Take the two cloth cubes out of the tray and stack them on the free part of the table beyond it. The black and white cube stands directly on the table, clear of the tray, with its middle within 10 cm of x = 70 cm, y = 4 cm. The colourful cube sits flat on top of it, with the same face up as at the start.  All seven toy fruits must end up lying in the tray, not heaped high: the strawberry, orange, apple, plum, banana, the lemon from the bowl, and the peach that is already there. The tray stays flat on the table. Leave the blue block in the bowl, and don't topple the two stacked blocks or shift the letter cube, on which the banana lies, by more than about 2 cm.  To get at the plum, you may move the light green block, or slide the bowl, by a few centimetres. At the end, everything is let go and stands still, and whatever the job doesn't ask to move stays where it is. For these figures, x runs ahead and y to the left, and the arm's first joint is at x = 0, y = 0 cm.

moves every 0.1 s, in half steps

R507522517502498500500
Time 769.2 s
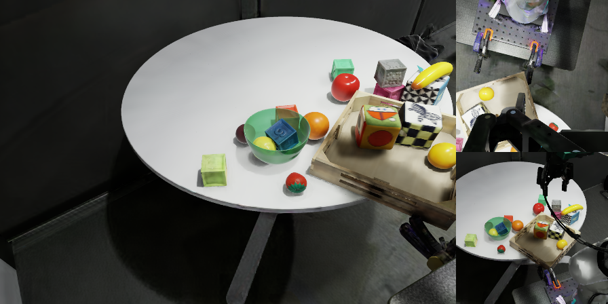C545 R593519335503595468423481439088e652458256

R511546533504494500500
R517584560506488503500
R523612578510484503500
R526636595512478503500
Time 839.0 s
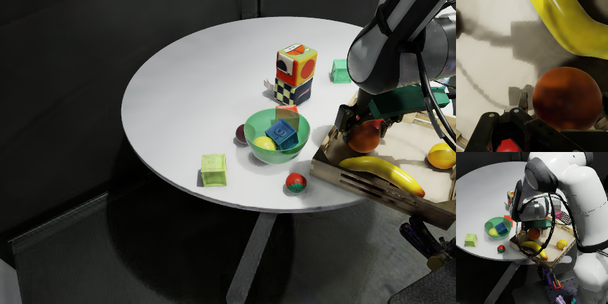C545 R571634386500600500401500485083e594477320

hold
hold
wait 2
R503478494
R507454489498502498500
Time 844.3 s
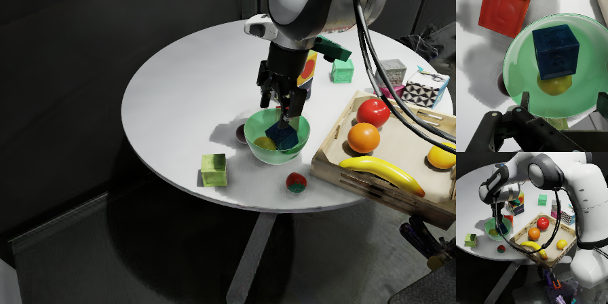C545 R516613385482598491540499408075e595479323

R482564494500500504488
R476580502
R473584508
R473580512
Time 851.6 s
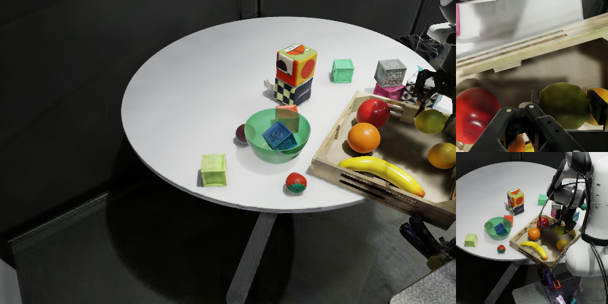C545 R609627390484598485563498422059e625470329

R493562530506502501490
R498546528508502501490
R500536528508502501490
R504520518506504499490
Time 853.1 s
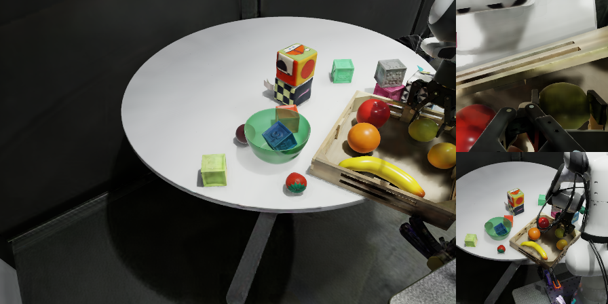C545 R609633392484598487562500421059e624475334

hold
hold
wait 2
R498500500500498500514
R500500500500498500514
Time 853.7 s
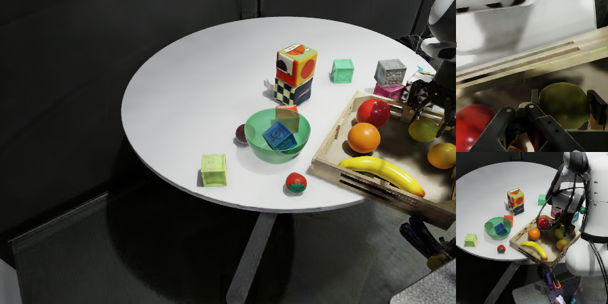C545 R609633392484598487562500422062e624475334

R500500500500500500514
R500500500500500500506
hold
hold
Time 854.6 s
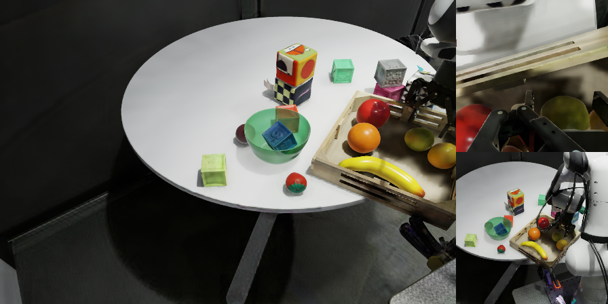C545 R609633392485598487562500422072e624474333

R507454489496500496500
R495414490496504496500
R481378488496510496500
R442354497497522494500
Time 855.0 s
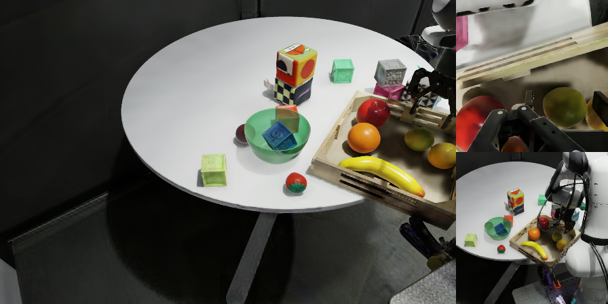C545 R607625394486598488561499420072e623470328

R409344502497532490500
R376366499497544486500
R356392497497550484500
R347434501496558480500
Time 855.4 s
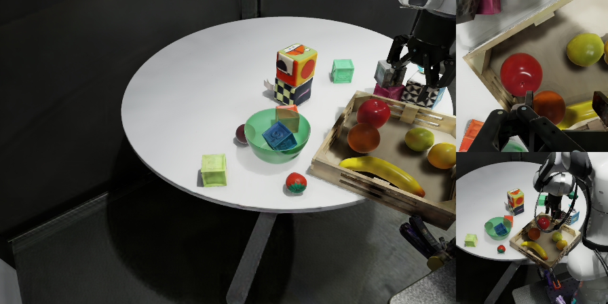C545 R587606395488599492543497410072e620463317

R344466510496562478500
R346488517496566476500
R343502524496570476500
R343516528496572474500
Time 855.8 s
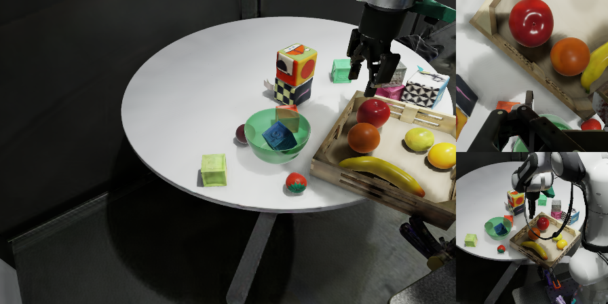C545 R561602394494600494512494401072e611465316

R343524532496572472500
R342532536498570472500
R340538540500570472500
R338544540498568474500
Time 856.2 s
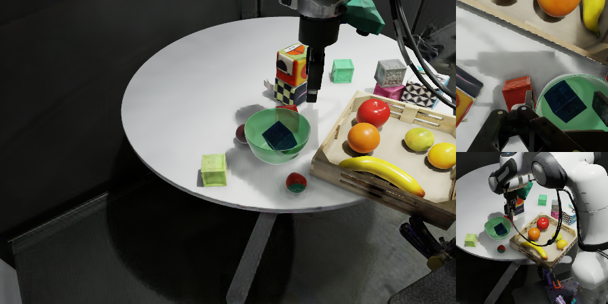C545 R535605395501600493477493403072e597475320

R334548538498566476500
R342550540498558478500
R350552541500552478500
R374548537500542482500
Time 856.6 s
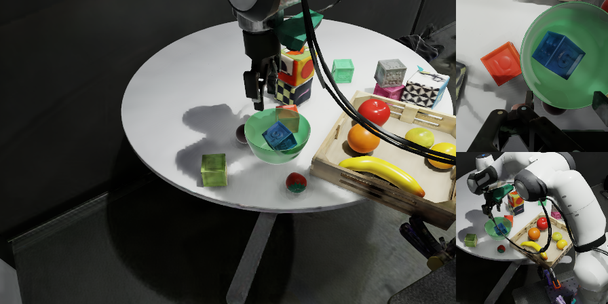C545 R511610397506599490452494413072e583492324

R395546535501534484500
R421538529501524488500
R438530525499520492500
R468518523501514492500
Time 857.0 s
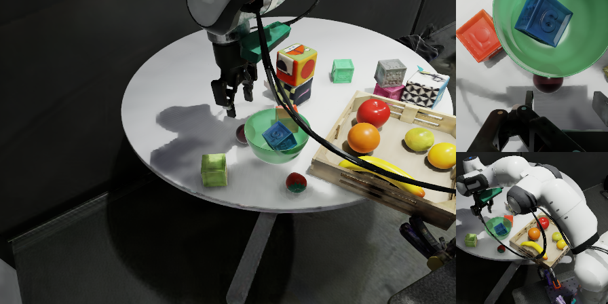C545 R498615399508599489443496418072e575507327

R492508519503508490500
R507504517503506490500
R513500513503506492500
R513500509503508492500
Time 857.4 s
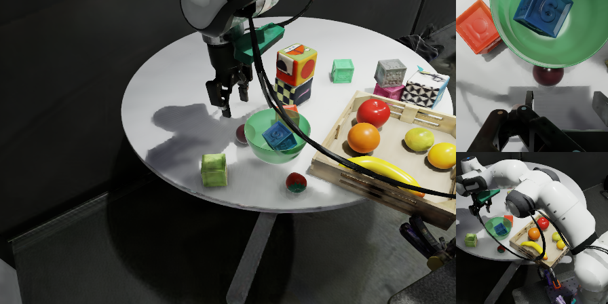C545 R496616400509599490443497418072e574511328

R515500507503508492500
R515500507501508492500
R515502507501506492500
R513502507501506492500
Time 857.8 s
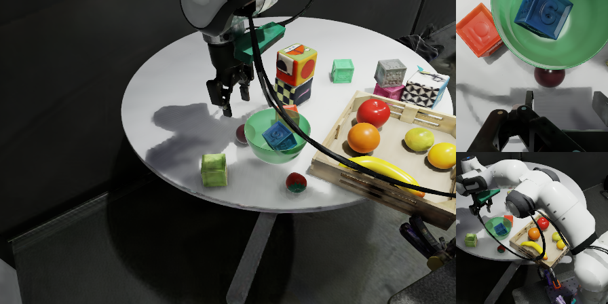C545 R496615400510599490442497419072e574511328

R509502507503504494500
R506502505
hold
hold
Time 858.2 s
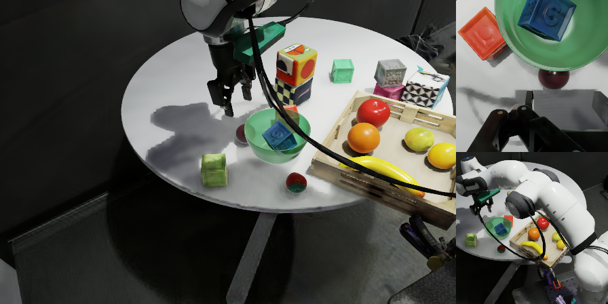C545 R498616401512599491440500420072e574512328

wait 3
R501524494498498502500
R503546490
R505576486498498504500
R503598486497500506500
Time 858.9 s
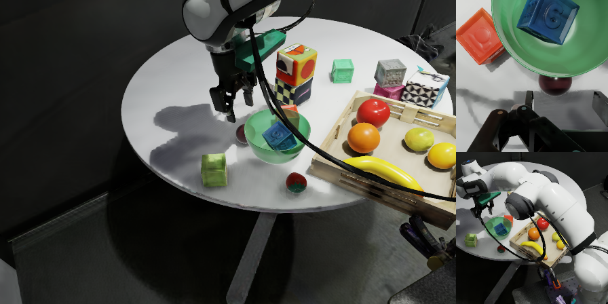C545 R499622400513599490440500420072e573515329

R503596488499500508500
R503586492499500508500
R498562498499500508500
R494544501499500508500
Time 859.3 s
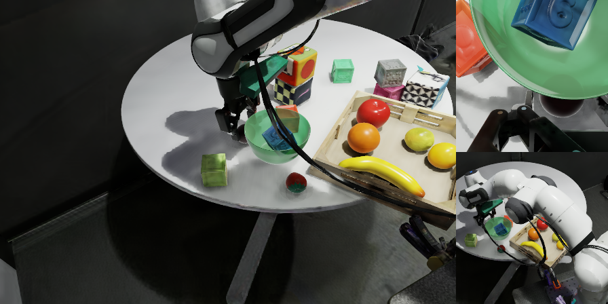C545 R501634399514599490440501420072e572520329

R492530503499500508500
R490524505501500508500
R492512503499500506500
R496504502
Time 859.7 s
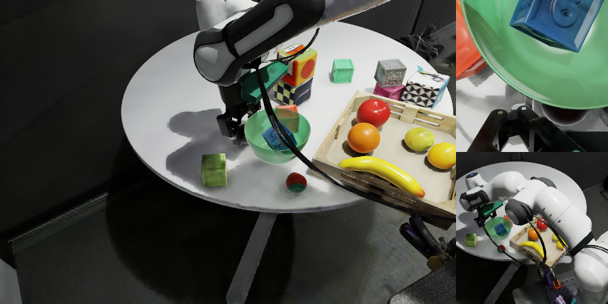C545 R501637399514599491441501420072e572522329

R496500502
R494500501
R494500501
R494500501
R494500501
R494500501
R496500502
hold
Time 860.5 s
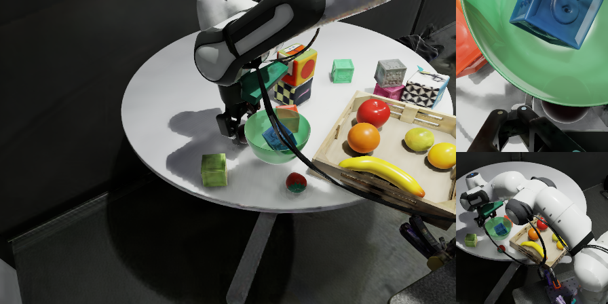C545 R500637399512599491440500420072e572522330

hold
R500500496
R501500494
R501498494
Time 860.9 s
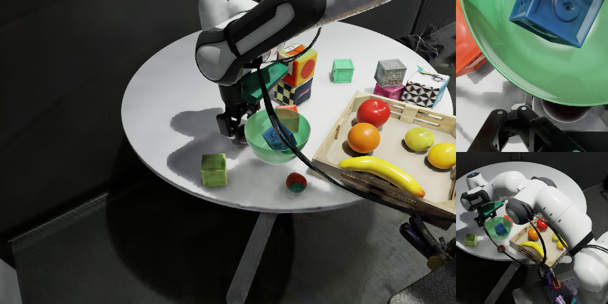C545 R500638399511599491440499420072e573522330

R502496496
R502496496
R502494498
R502494498
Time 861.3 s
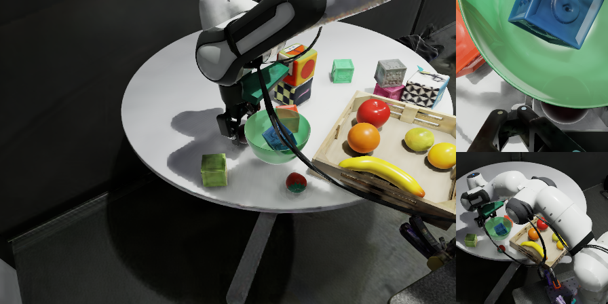C545 R500638399511599490441499420072e573521330

R502496498
hold
hold
hold
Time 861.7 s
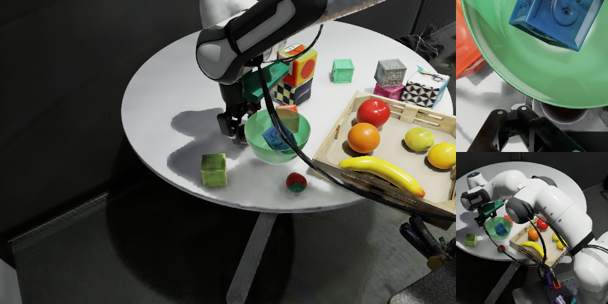C545 R501637399511599490440499420072e573520330

hold
hold
R498500502500500498460
R498500502500500498460
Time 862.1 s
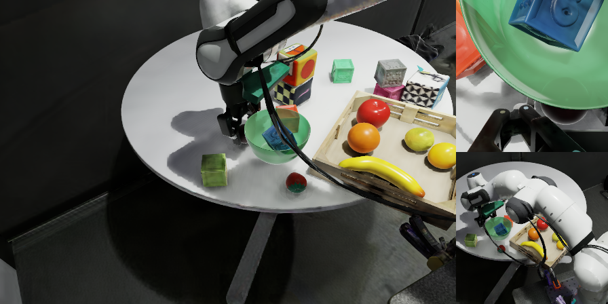C545 R500637399511599490440499420063e573520330

R498500502500500498460
R498500502500500498460
R500500502500500498460
R500500504500500498460
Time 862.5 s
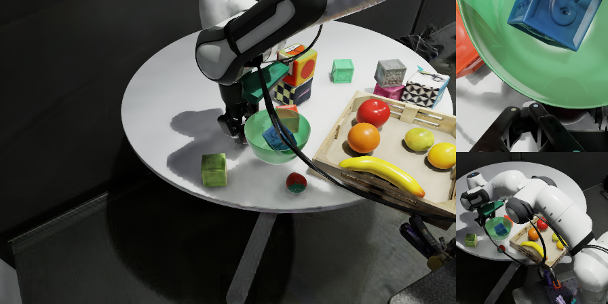C545 R500637398511599490441499420052e573520330

R500500504500500498460
hold
R502504502
R502506502
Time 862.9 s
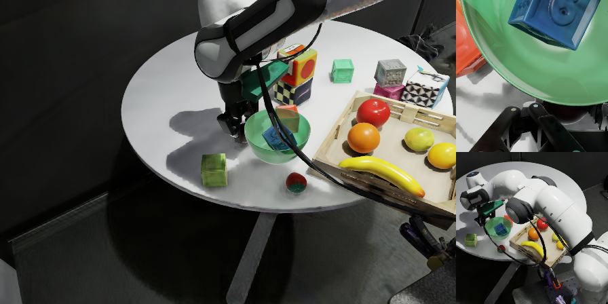C545 R500636399512599490441499420052e573521330

R502506502
R500506502
hold
hold
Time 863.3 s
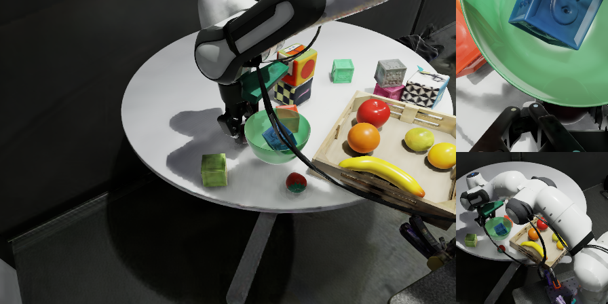C545 R500637399512599490441499419052e572521330

hold
hold
hold
R492480503502502498490
R482458504
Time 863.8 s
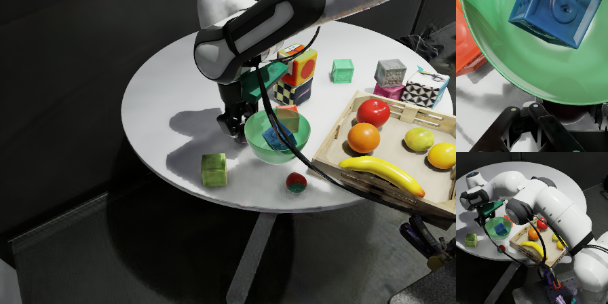C545 R500636399512599490441499419052e572522330

R461420509504500496490
R447392511
R455352512502496500490
R467328511500492502490
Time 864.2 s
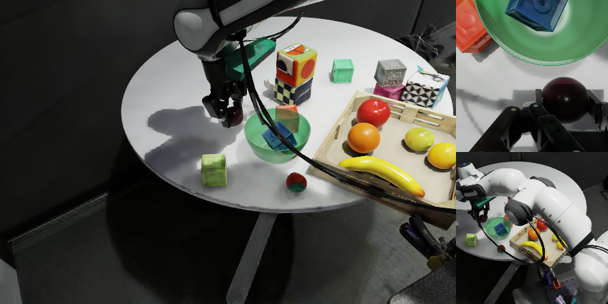C545 R493620399513599491442500419052e572520329

R517338508502492504490
R538378503500492502490
R585386493500490502490
R635408476496488502490
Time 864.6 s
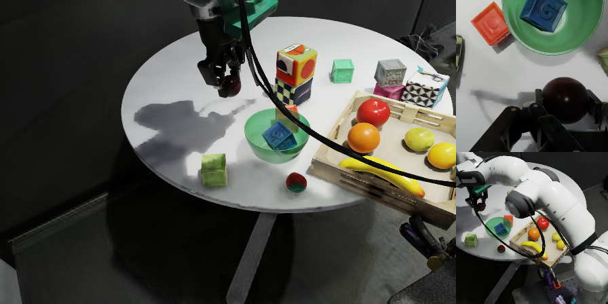C545 R495601403511599493444501417052e575508327

R672418463495486506490
R704442446495484506490
R740484417490484501490
R769542389484482497490
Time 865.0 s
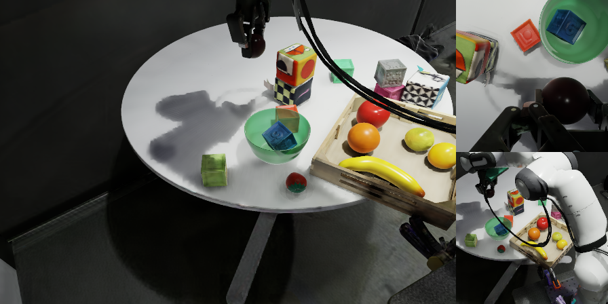C545 R510582408504600499448501414052e587486323

R786582377484480495490
R791602369484480495490
R787604363484480497490
R769602361484482499490
